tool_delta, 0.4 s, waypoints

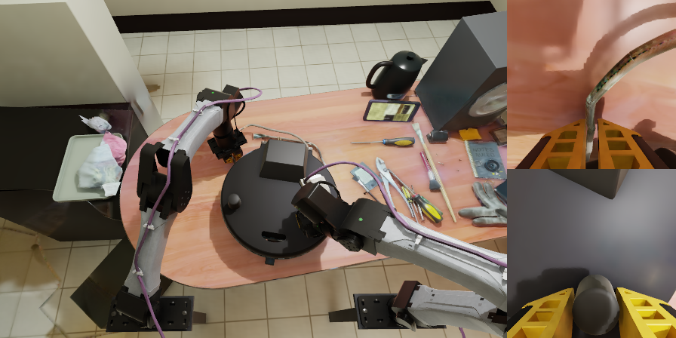R 132 715 241, -14 89 44, 95 0 30, 33. L -79 808 457, 13 99 -10, 90 -8 42, 6. Camera 830, -2 89 46, 100 2 0

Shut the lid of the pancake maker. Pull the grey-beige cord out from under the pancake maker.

R463493483508500486485 L526486476505509526494
